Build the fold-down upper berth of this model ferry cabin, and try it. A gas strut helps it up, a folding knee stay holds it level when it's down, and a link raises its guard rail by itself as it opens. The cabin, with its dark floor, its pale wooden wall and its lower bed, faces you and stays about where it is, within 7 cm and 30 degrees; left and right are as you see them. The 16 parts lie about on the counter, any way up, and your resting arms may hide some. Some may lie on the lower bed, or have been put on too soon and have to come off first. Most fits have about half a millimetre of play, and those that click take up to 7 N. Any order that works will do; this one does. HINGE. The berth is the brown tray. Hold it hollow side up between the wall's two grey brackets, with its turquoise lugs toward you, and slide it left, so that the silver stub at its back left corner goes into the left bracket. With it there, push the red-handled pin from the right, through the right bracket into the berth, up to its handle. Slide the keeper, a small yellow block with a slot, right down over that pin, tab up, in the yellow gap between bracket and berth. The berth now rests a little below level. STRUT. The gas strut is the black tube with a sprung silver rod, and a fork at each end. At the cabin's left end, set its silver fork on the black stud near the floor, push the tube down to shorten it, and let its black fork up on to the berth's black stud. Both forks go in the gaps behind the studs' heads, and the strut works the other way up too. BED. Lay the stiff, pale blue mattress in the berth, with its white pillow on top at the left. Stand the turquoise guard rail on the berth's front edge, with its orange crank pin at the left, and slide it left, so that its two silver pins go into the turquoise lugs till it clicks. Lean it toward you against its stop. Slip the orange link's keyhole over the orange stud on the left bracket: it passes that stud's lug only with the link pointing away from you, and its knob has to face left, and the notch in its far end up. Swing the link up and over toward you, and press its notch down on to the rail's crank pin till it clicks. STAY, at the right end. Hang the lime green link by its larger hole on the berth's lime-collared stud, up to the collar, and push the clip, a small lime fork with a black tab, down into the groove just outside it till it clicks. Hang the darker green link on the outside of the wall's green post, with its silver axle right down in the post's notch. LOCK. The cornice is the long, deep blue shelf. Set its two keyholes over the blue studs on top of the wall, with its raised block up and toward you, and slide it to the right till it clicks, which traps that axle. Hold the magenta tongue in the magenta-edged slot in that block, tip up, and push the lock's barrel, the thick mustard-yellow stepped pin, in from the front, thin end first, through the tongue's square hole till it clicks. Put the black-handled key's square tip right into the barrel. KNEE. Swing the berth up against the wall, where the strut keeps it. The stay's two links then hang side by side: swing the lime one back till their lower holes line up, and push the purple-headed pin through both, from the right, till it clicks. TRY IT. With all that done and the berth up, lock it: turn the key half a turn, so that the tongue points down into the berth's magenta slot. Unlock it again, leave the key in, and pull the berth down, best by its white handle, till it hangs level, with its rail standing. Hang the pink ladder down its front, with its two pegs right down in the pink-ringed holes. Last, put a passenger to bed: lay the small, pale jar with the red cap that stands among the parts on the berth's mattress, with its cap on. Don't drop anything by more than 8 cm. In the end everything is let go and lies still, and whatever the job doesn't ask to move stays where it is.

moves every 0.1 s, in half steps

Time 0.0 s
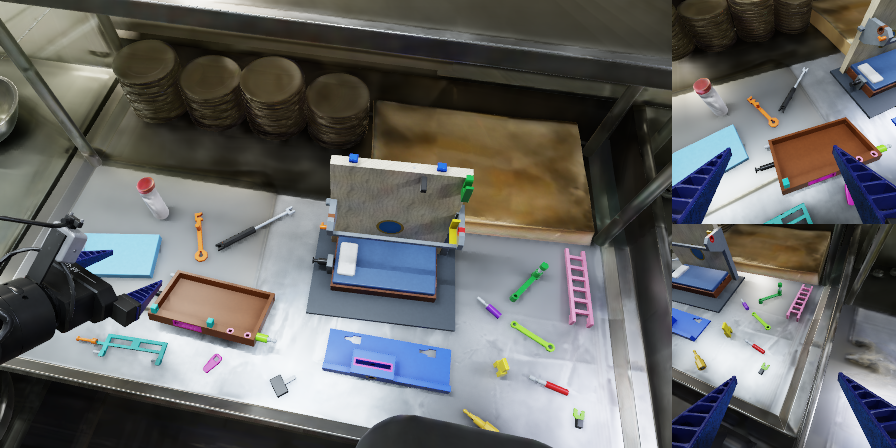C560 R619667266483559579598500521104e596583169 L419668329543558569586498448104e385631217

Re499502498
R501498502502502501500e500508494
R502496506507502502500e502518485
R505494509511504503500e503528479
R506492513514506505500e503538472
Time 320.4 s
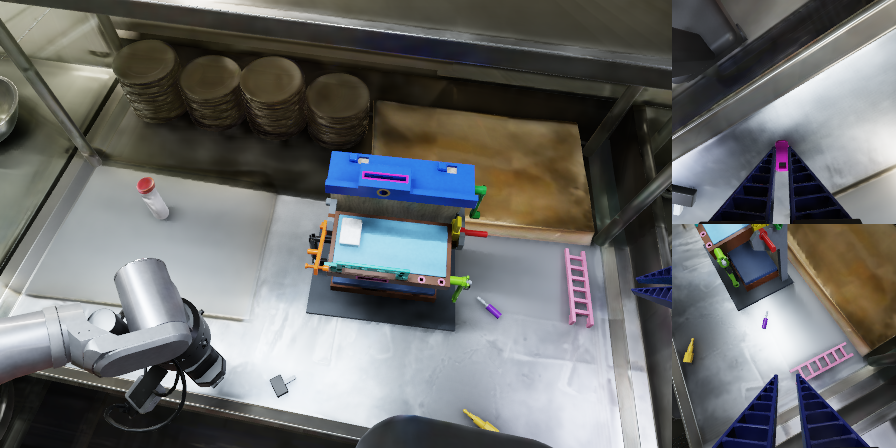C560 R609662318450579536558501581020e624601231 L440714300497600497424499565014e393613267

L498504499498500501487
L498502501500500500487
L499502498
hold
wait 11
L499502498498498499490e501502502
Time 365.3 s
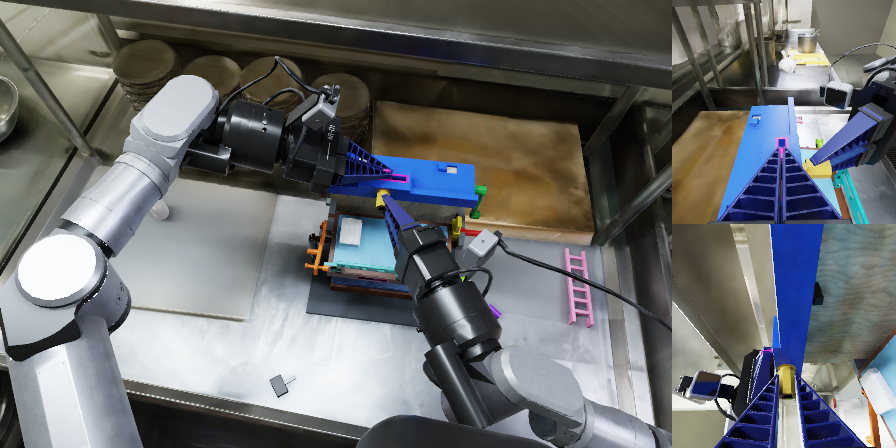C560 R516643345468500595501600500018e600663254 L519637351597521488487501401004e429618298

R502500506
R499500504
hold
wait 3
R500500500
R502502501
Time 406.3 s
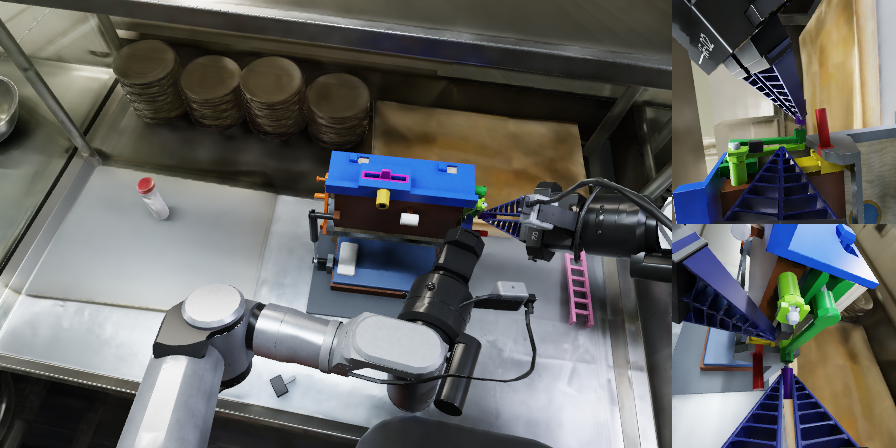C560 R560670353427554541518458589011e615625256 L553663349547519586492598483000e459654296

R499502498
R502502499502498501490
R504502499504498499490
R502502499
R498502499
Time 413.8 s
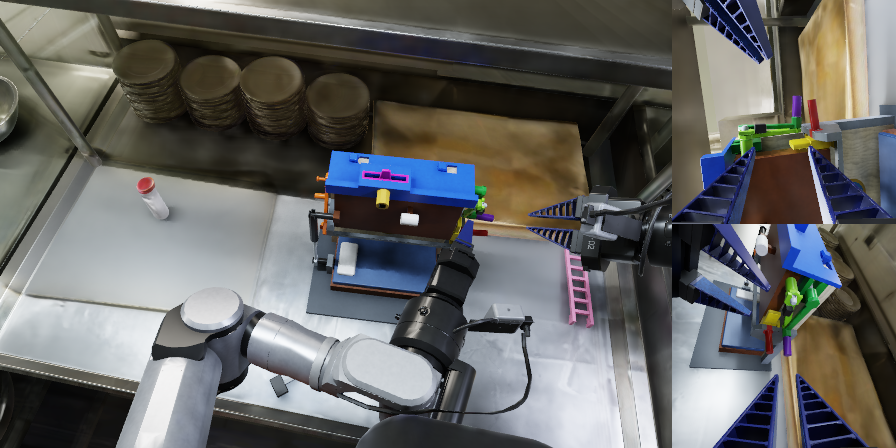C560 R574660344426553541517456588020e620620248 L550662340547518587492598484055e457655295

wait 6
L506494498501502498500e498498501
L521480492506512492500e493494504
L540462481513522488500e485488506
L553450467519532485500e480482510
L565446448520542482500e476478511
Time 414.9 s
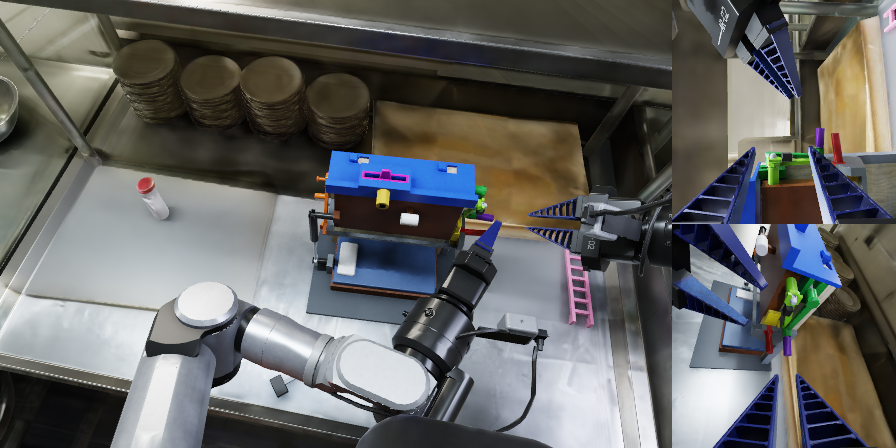C560 R574660344426553541517456588020e620620248 L560653335564504577500600495055e455652297

L564450429521548486500e472474512
L561458409520554490500e470472510
L552474399517554495500e470472510
L538492395515552500500e471472508
L526504396511548503500e473474507
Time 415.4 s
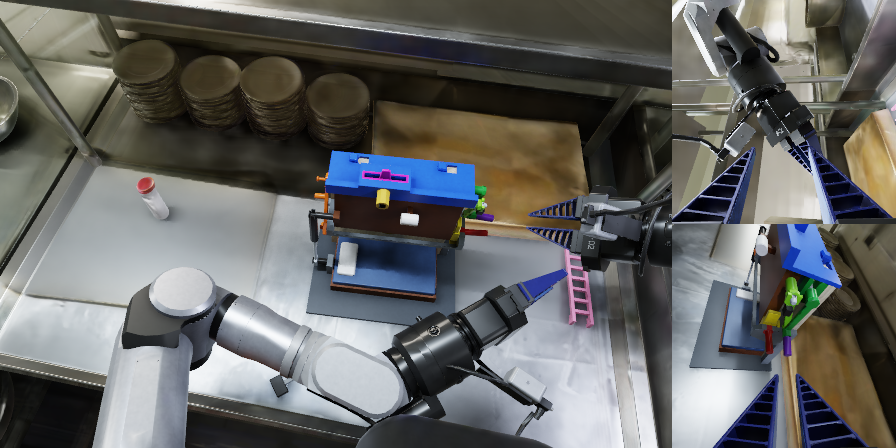C560 R574660344426553541517456588020e620620248 L574646310592490538508599508055e448646299

L514514411508540506500e476478504
L506518430506532507500e482484503
L500512461503518505500e488490501
L498506486502506501500e494496502
L499500496
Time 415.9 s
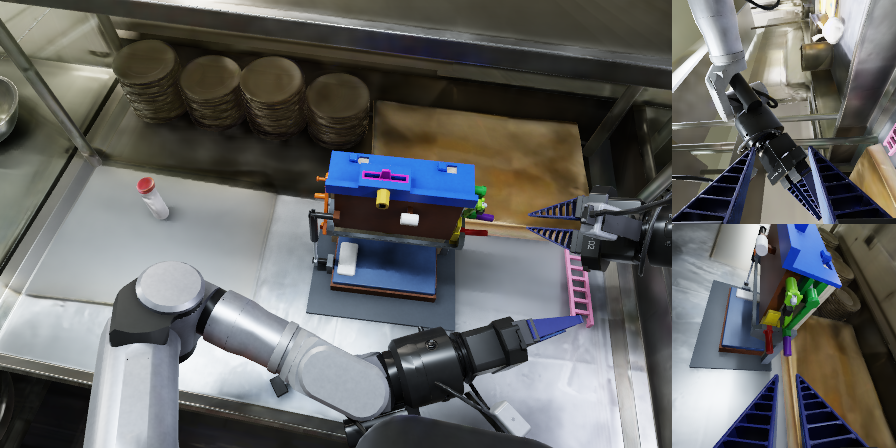C560 R574660344426553541517456588020e620620248 L575648298598492519506599510055e445643300

hold
hold
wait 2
L499500498501502502500e498496501
L499500490502506501500e494494502
L499498480505510503500e492492502
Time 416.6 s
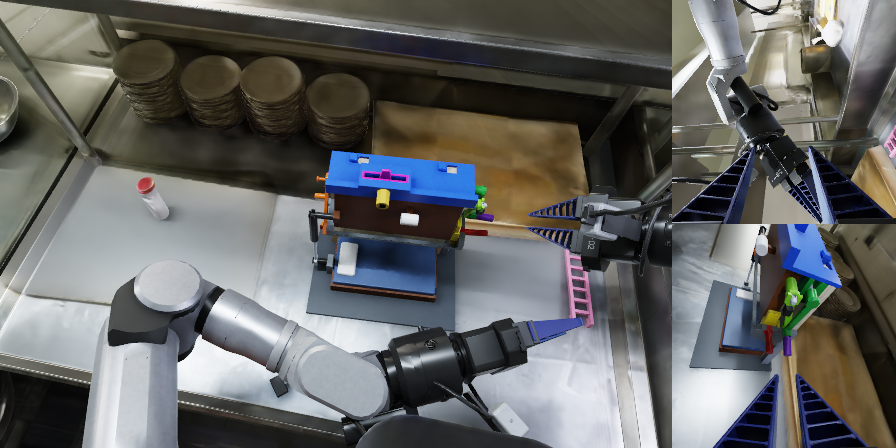C560 R574660344426553541517456588020e620620248 L575648296598493516506599511055e444642300

L497500466507516504500e488488501
L494502456512520505500e484486502
L490508447515524508500e482484501
L486514440516528512500e477480500
L479520435516532514500e475478500
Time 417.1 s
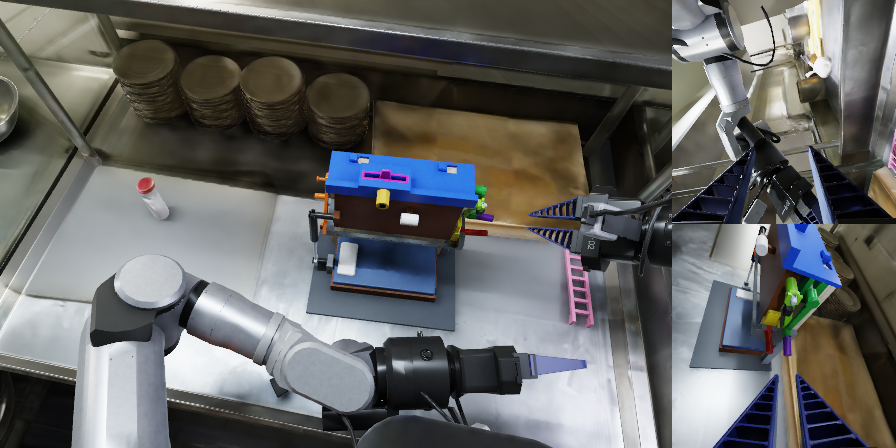C560 R574660344426553541517456588020e620620248 L573651283600500494501597522055e440638300

L470528434519532516500e473476499
L462542434522532521500e470474498
L451556432523534525500e470472496
L440564439524534529500e467472494
L429576451526534535500e467470492
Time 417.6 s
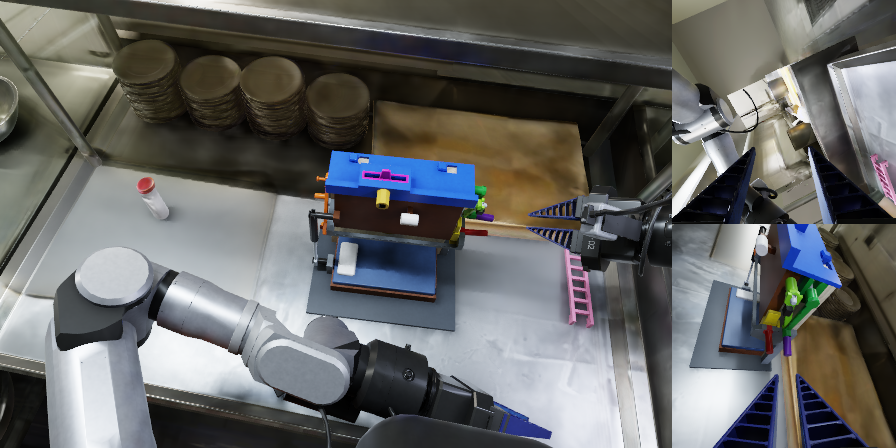C560 R574660344426553541517456588020e620620248 L561665266591526467490590543055e432631299

L417582460526532536500e466472490
L407586477527528538500e466472488
L396590491528526542500e466470488
L388590505528522544500e467470486
L381584519528518544500e467472484
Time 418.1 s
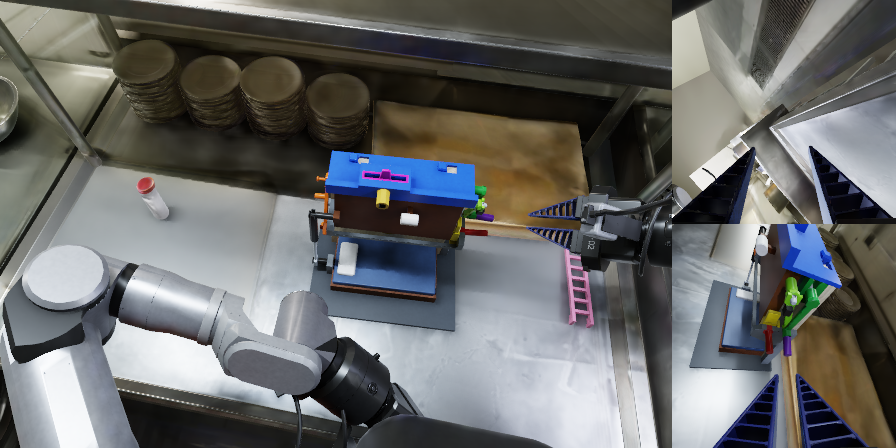C560 R574660344426553541517456588020e620620248 L537686263567562459475571566055e424624297

L374578532529516546500e467472484
L371568543529512546500e471474483
L373556551528508544500e471474483
L374544554526504543500e473476482
L379530557525502541500e475480484
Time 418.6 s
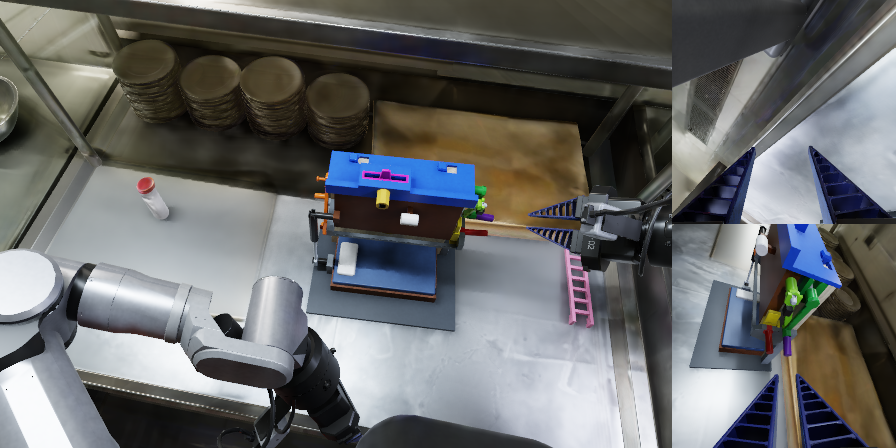C560 R574660344426553541517456588020e620620248 L501704277528593477458534584055e416617292

L385520558525502539500e479482483
L398510552521500534500e482482486
L409502547518498530500e484484486
L420498540515498527500e486488487
L438496533513498519500e489492489
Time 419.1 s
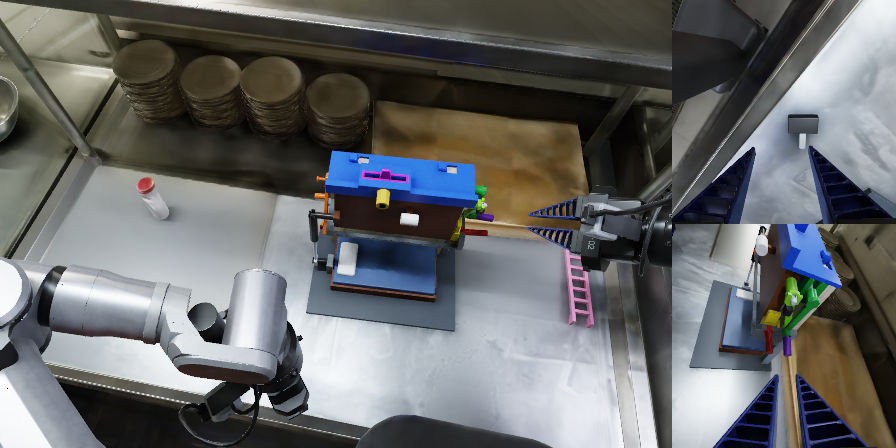C560 R574660344426553541517456588019e620620248 L477706289500600494452505587055e412614289

L457494524510498514500e490494492
L474496511506498509500e495496495
L489498505e497496497
L496498499
hold
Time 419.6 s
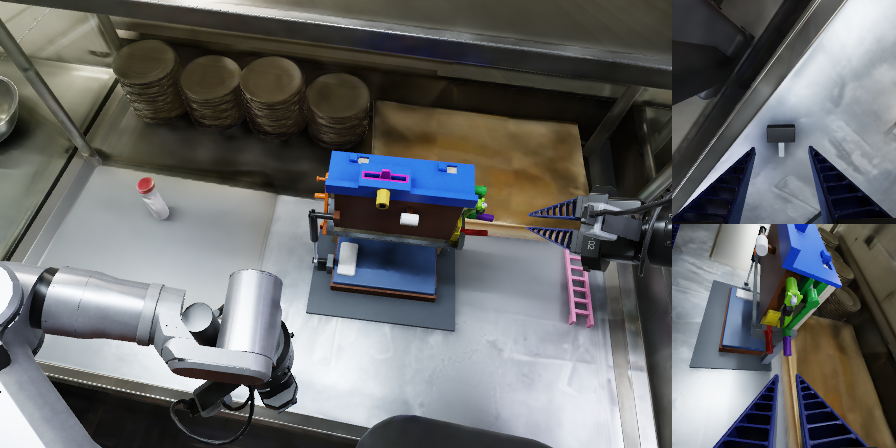C560 R574660344426553541517456588019e620620248 L472705292496600498451499587055e411613288

hold
hold
L498510499
L498520501
L499524498
L501522498
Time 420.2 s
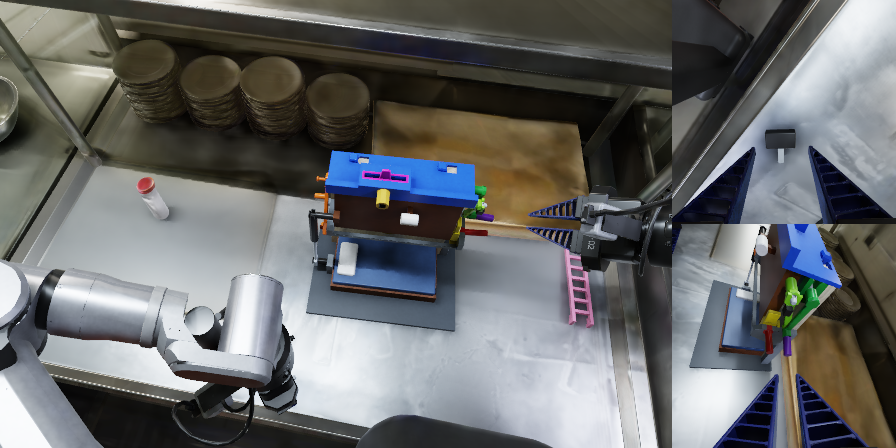C560 R574660344426553541517456588019e620620248 L472709292495600499451499587055e411614288

L501516498
L499512498
L500512500
L500510500e505494503
L499510498e507492502
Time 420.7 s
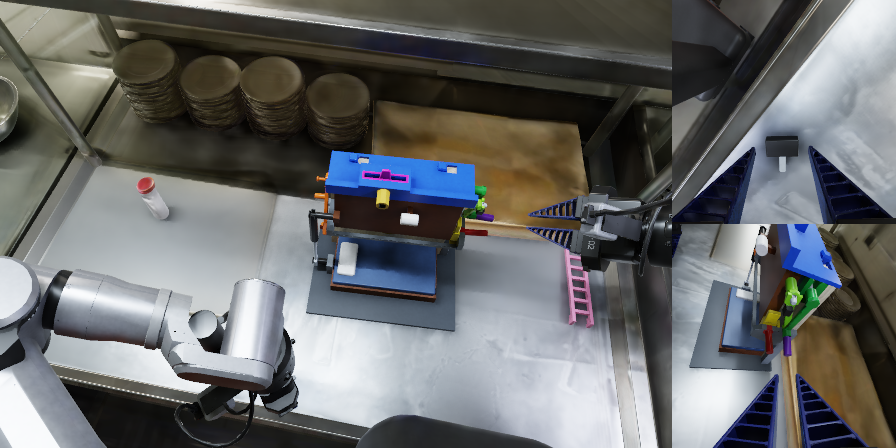C560 R574660344426553541517456588019e620620248 L472712291495600498451499587055e412615289

L500508500
L500508500
L501510502
L500512500
L500510500
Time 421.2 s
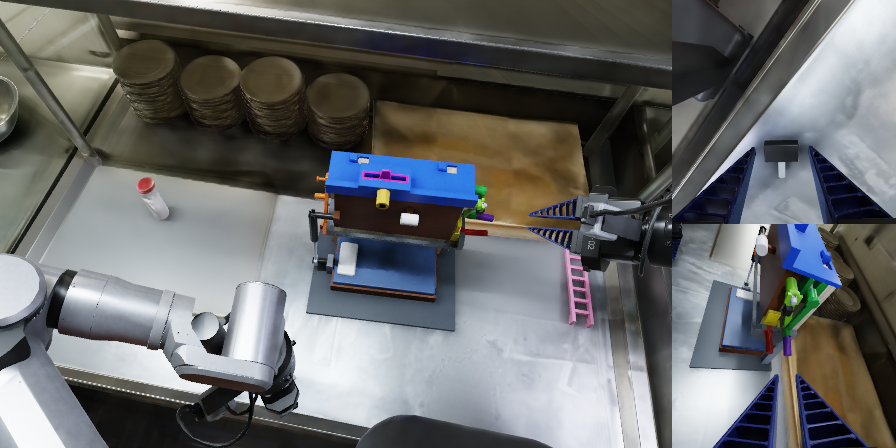C560 R574660344426553541517456588019e620620248 L472714292495600498451499587055e413616290

L500504500500500500460
L500504500500500500460
L498498499500500500460
L499498498498500501467
L500498500498500501468
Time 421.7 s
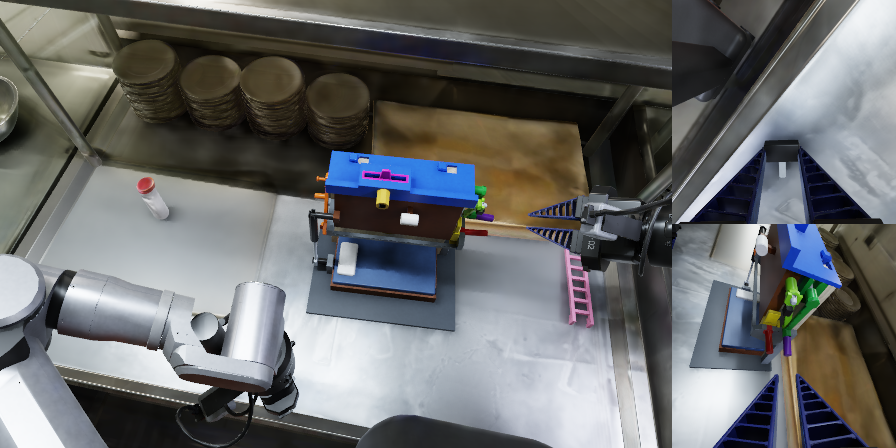C560 R574660344426553541517456588019e620620248 L472714291496600498451500587033e413616290

L501500502500500500467
hold
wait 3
L502496501e500502500
L508488506495494497490e495504495
L518476512489486490490e487506491
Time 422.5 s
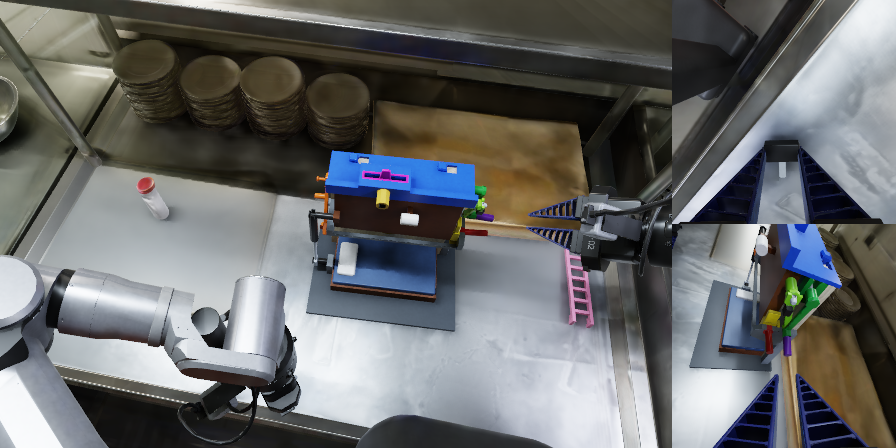C560 R574660344426553541517456588019e620620248 L474712292498600495448503586033e412616289

L523462525486480485490e480506487
L531446529482478480490e477508483
L538428533481476474490e474508480
L541412537481476468490e473506478
L539398539482478463490e473504476
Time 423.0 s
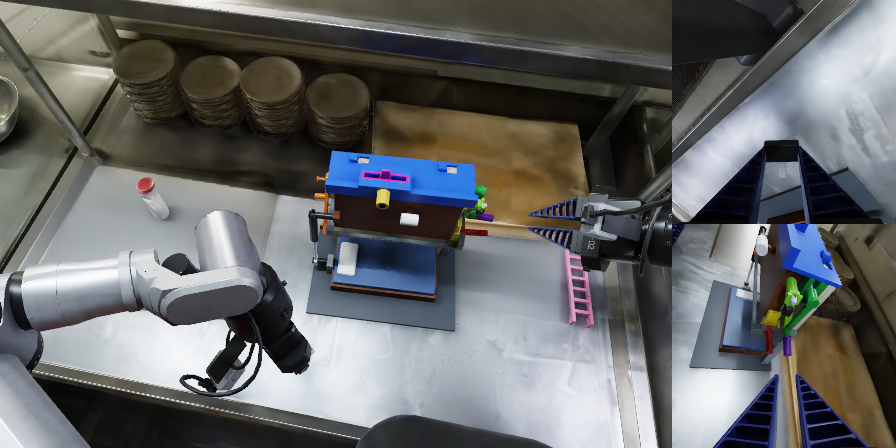C560 R574660344426553541517456588019e620620248 L483694298523595478438531572033e406618284

L536386540483480459490e475502476
L531384539487484460490e477500477
L520394536493486465490e480498480
L514414527494492471490e485498483
L505448517497496482490e491498490
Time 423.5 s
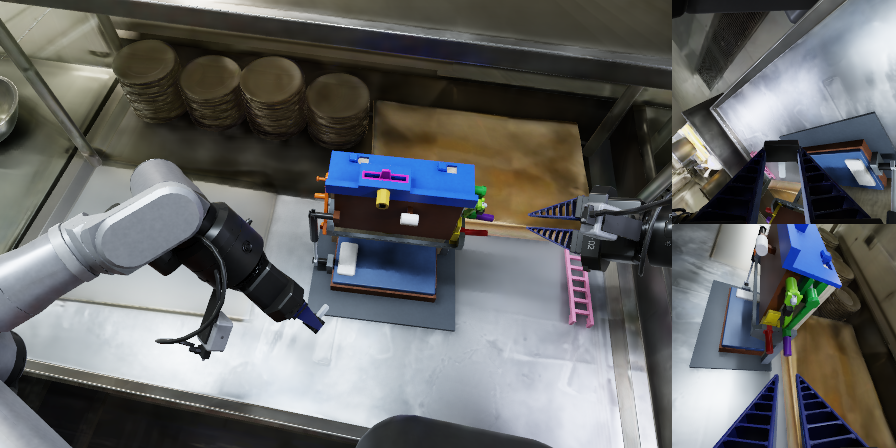C560 R574660344426553541517456588019e620620248 L490668305553581473445556561033e401618280

L500482508500496494490e497500495
L499496502
hold
hold
hold
L519492503494498491490e504512507
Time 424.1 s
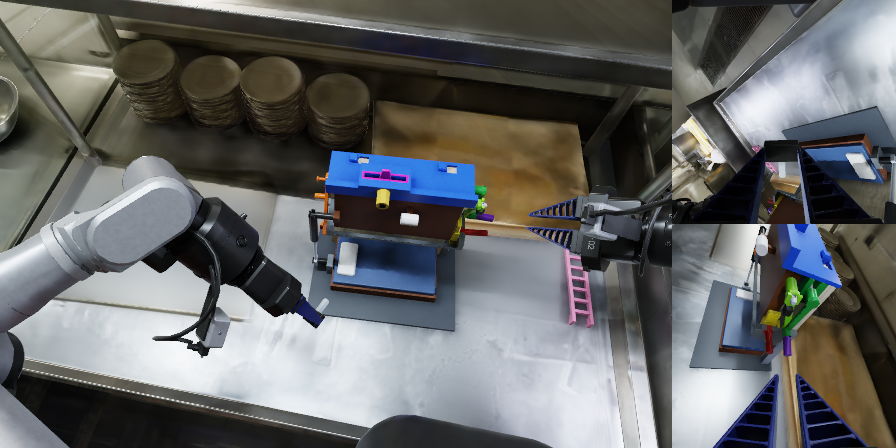C560 R574660344426553541517456588019e620620248 L490666306555579474445558560033e401620280

L568466513476490465490e516546523
L615432536456476435490e529586532
L617408574440464417490e538614527
L583406608434456414490e543622513
L535430623440456429490e537608498
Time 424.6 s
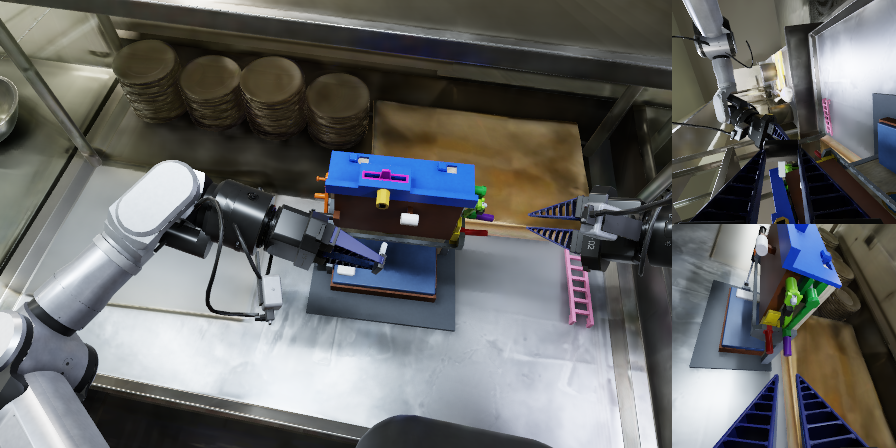C560 R574660344426553541517456588019e620620248 L514646322595516472487598513033e409640285

L504464592461468455490e525572491
L497488542485486481490e509530494
L498496509497496495490
hold
hold
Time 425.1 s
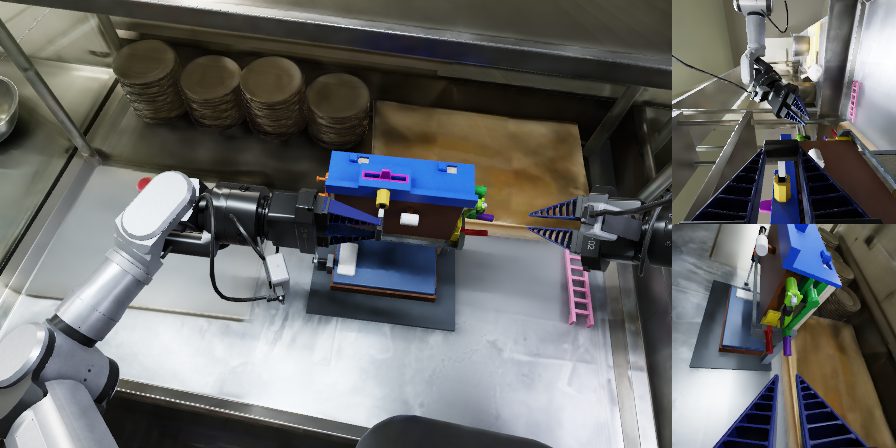C560 R574660344426553541517456588019e620620248 L514643330598500481500600500033e411649284

hold
hold
L503500503
L504500507498498501490
L502500506
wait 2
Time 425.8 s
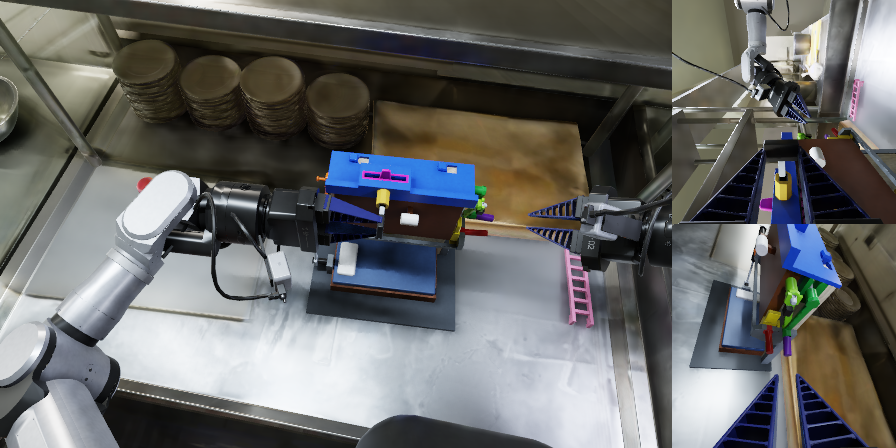C560 R574660344426553541517456588019e620620248 L514643331598500482500600499033e412649284

hold
hold
L500502500
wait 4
L501502504
L502502506
L502500506
L501500504
L502500506
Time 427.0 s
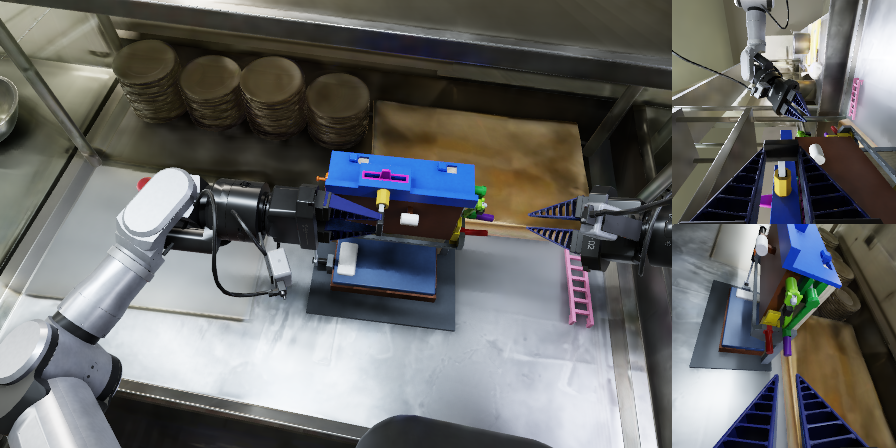C560 R574660344426553541517456588019e620620248 L514643332598500482500600499033e412648285

L502502506
L502502506
L502500506
L501500504
hold
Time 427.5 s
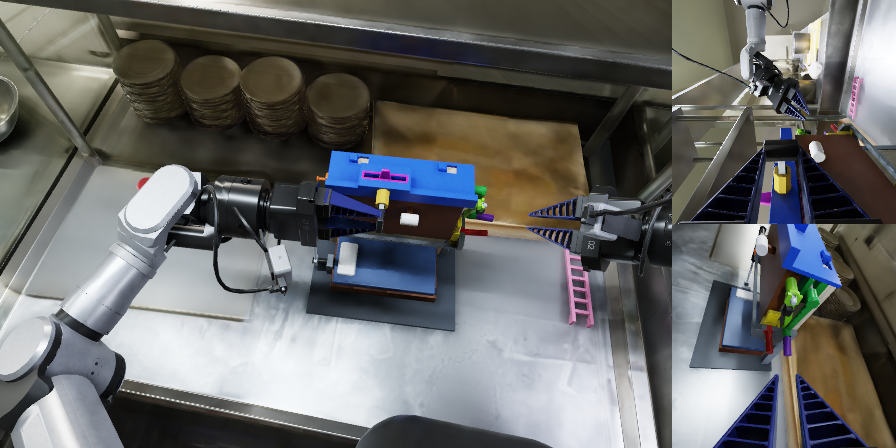C560 R574660344426553541517456588019e620620248 L514643334598500482500600499033e413648285

hold
hold
L501502504
L502500506
L502500506
L502500506
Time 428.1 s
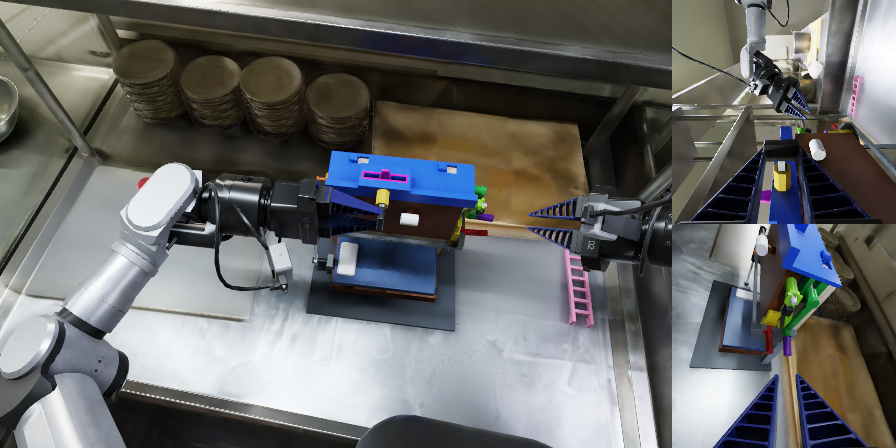C560 R574660344426553541517456588019e620620248 L514643335598500482500600499033e414648286

L502500508
L502500508
L501500504
hold
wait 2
L500500500500498500514
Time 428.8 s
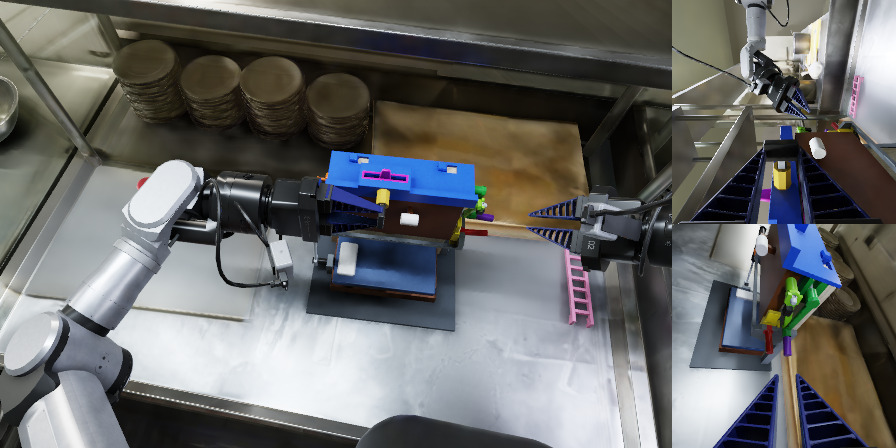C560 R574660344426553541517456588019e620620248 L515643335598500482500600499034e414648286

L500500500500500500512
L500500500501486502509
L499498498502470501500
L501500487501468502500
L504502484500468500500
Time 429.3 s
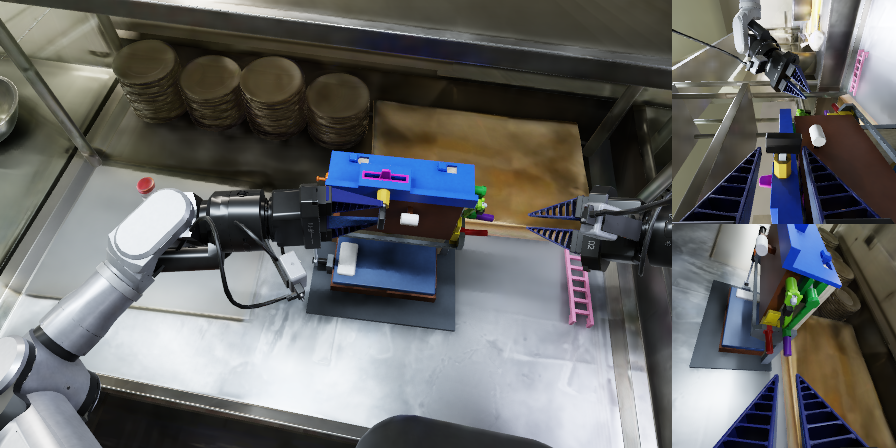C560 R574660344426553541517456588019e620620248 L515643337600501504500600500043e405648279

L503500487500468500500
L502500485498468501500
L505500486500468500500
L507500486500468500500
L505502486498468501500
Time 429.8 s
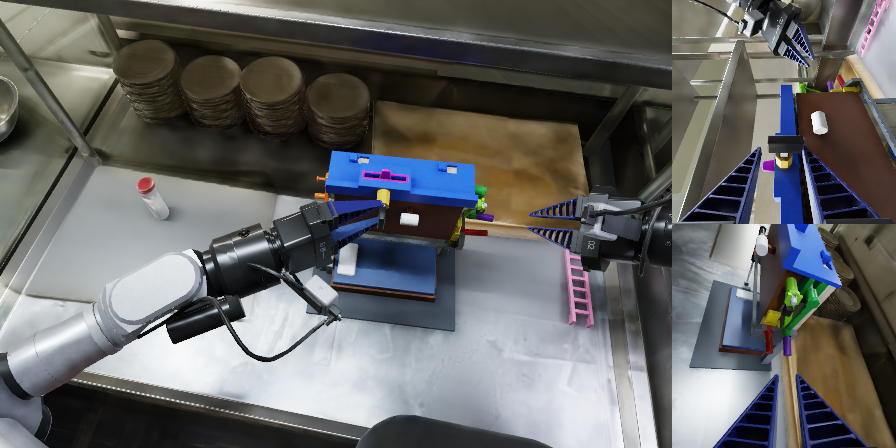C560 R574660344426553541517456588019e620620248 L515643338593500537500600500043e397643270

L507502486498468501500
L507502488500468500500
L508502485500468500500
L508504485498468501500
L508502485498470501500
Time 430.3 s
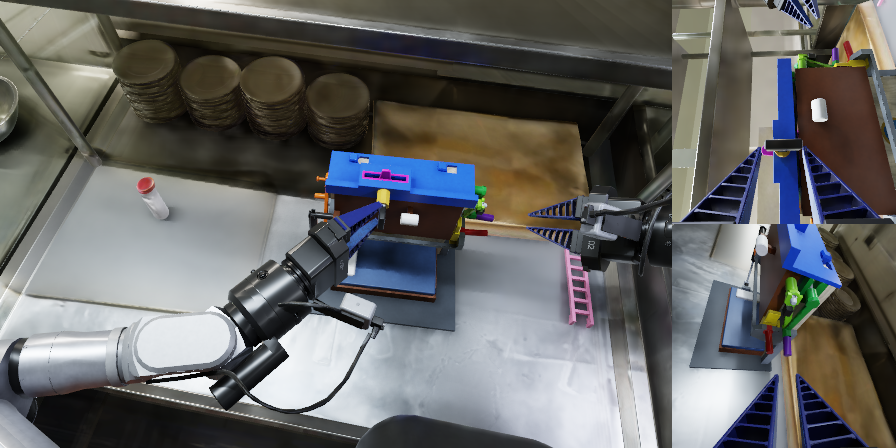C560 R574660344426553541517456588019e620620248 L514643338575500566499600500043e398637275

L509500487498484499500
L509500487
L503500495
L503500495
L503500495
L503500495
L503500495
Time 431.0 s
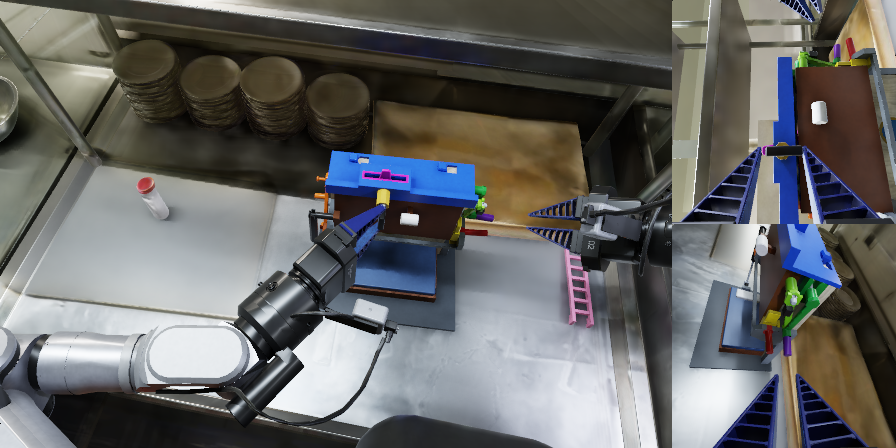C560 R574660344426553541517456588019e620620248 L515643337573501569500600499043e401639277

hold
hold
hold
L502500499500502500460
L502502499500502500460
L499500502498500484467
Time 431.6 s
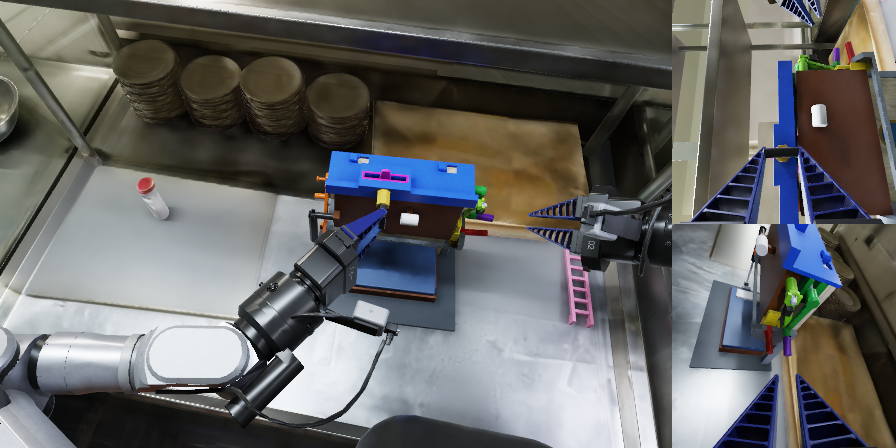C560 R574660344426553541517456588019e620620248 L516643336573499568502600499033e401641277

L499500504496500468467
L499504504494500462467
L499504502494500462490
L497504503492500463490
L497504503492500463490
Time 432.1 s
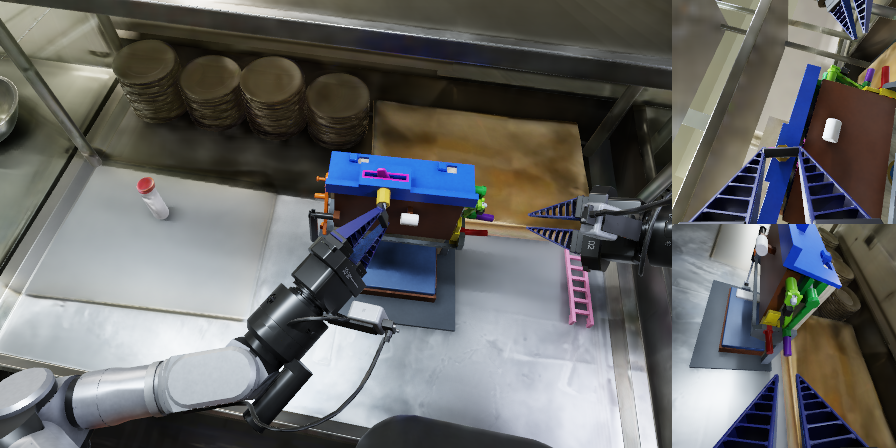C560 R574660344426553541517456588019e620620248 L516642336569477568536593495033e405661268

L499504502495498464490
L499504502495498464490
L499504502494500462490
L497506505494500462490
L497506505493500465490
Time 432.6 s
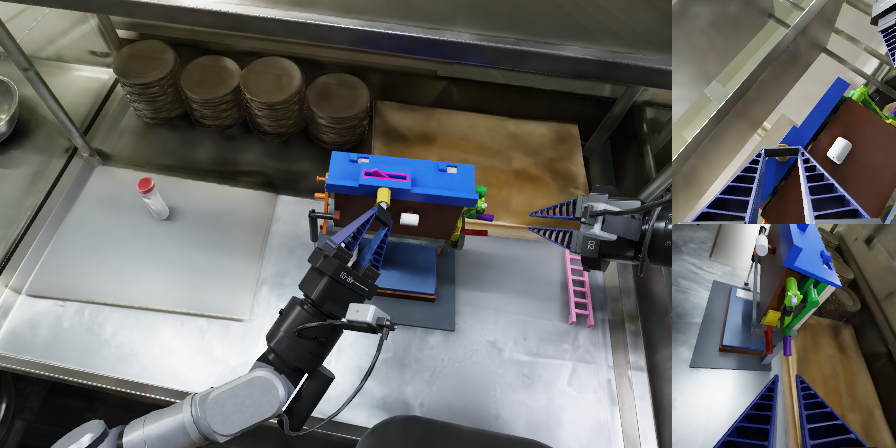C560 R574660344426553541517456588019e620620248 L515641336558458570566574491033e418680256

L499506502493500465490
L499506502495500464490
L499506502495498464490
L501506504495498464490
L501504502494500462490
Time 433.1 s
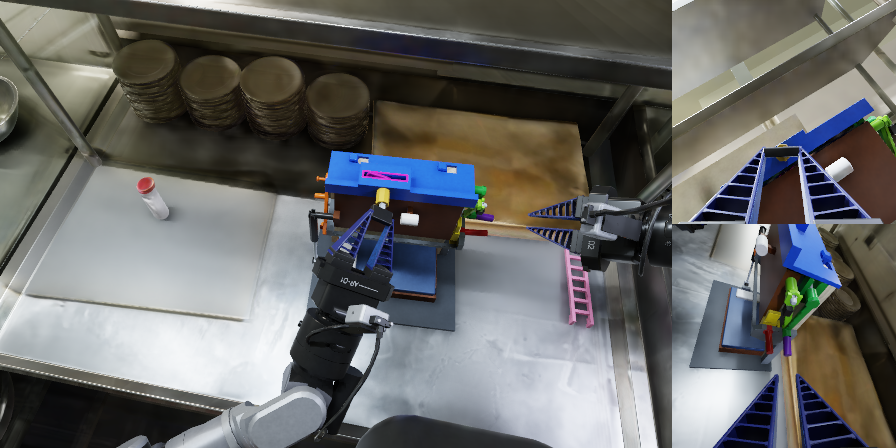C560 R574660344426553541517456588019e620620248 L514641336540444573588546488033e430687252

L501504502495500464490
L501504502495500464490
L501504502495500464490
L501504502495500464490
L501504504495500464490
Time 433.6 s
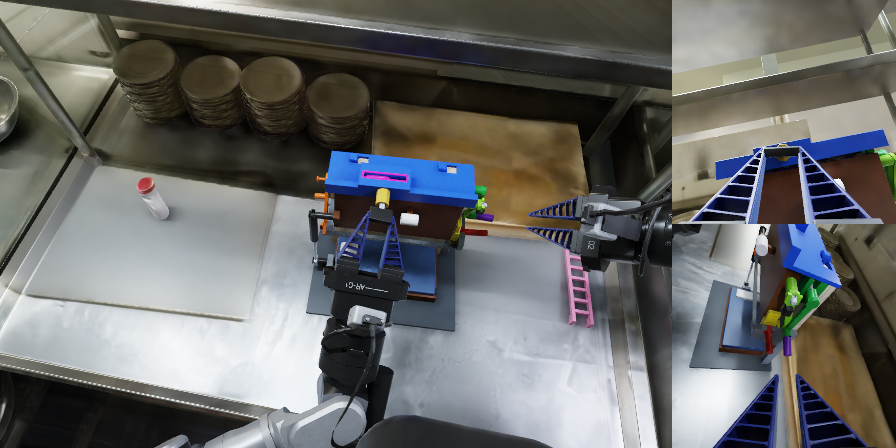C560 R574660344426553541517456588019e620620248 L514641336519437575598513486033e442690252

L501502504495500464490
L502502501497500480519e523498517
L502504501499500496519e502496516
L502504501501500502516
hold
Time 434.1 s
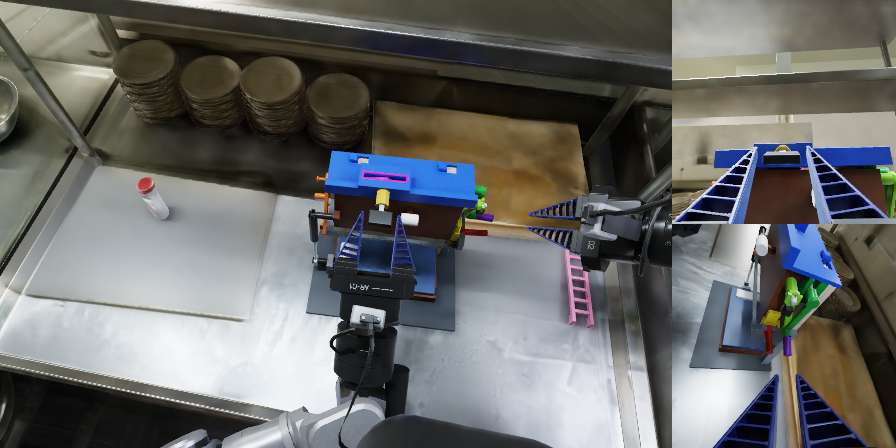C560 R574660344426553541517456588019e620620248 L514641337510437577599500486051e447690254

hold
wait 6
L502500499502500516500
L503500497504500532500
L498500499506500538500
L496498499506500538500
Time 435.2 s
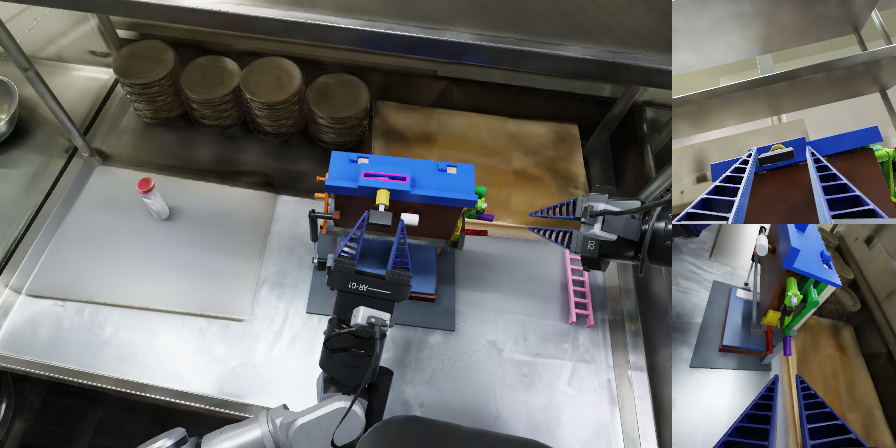C560 R574660344426553541517456588019e620620248 L515642336526438574596523486051e438689254

L494498502503500536500
L496498499503500536500
L496496499505500536500e448480508
L498496499505500536500e451478509
L499496498508500537500
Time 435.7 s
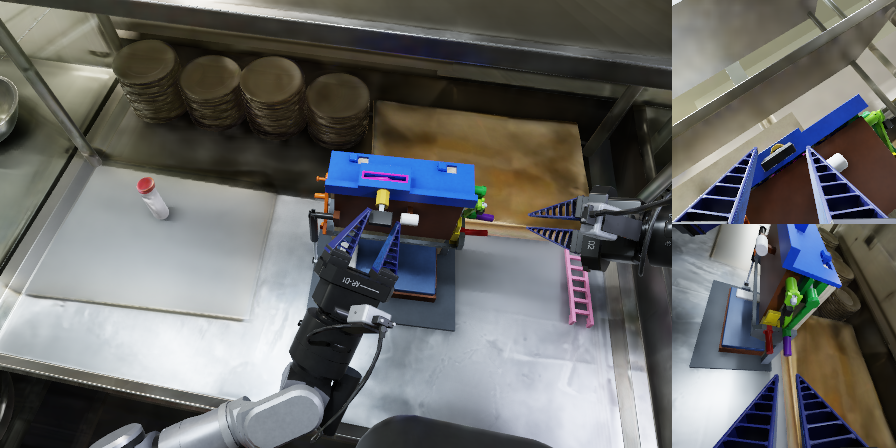C560 R574660344426553541517456588019e620620248 L516642336546448572582556488051e425684256

L498496499507500535500
L496498501505500536500
L498496499506500538500
L497494497506500538500
L499494496505500536500
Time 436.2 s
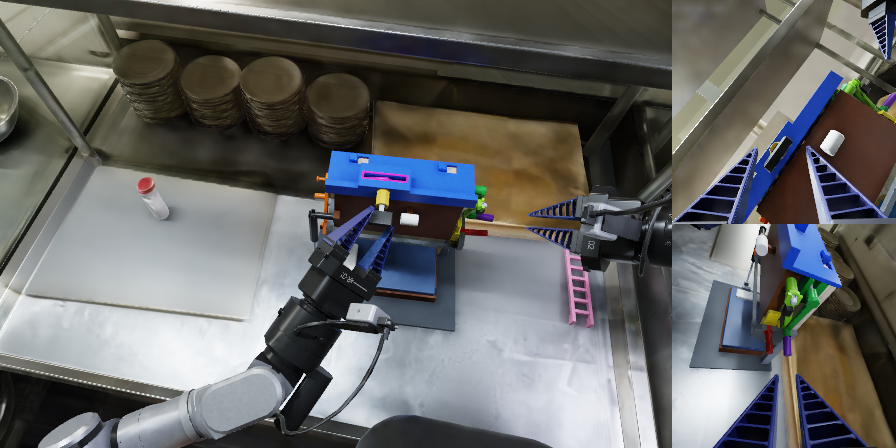C560 R574660344426553541517456588019e620620248 L515643337561464570557581491051e414675259

L499492496507500535500
L501494496507502535500
L503494497506502538500
L503494497506500538500
L503494495508502537500
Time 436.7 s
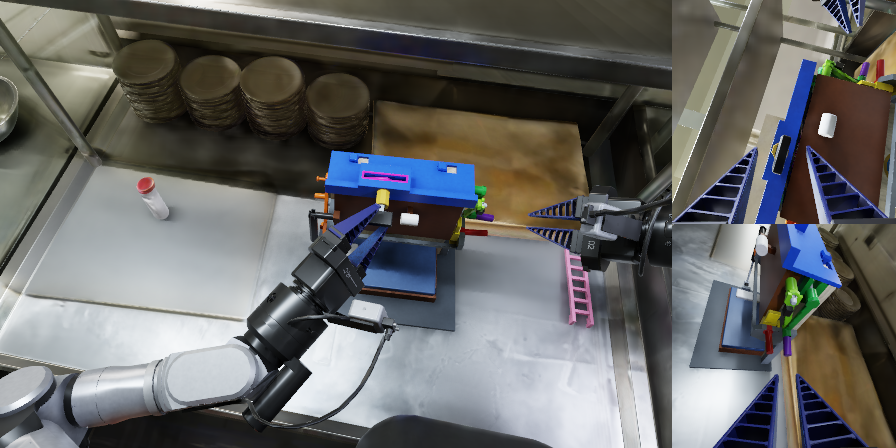C560 R574660344426553541517456588019e620620248 L515643337571484569526596495051e404657270

L503496495506502538500
L501496496506500538500
L502494493508502537500e493426527
L501496496506502521460
L501494498501500504460
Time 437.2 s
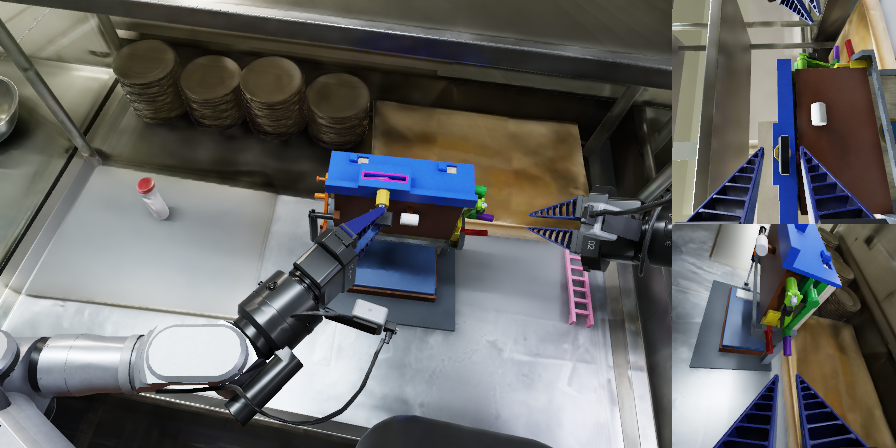C560 R574660344426553541517456588019e620620248 L515643337573501568500600500028e401640277

L501500498500500500462
L501498498500500500481
L501500498500500500492
L501500498500500500492
L501500498500502500492
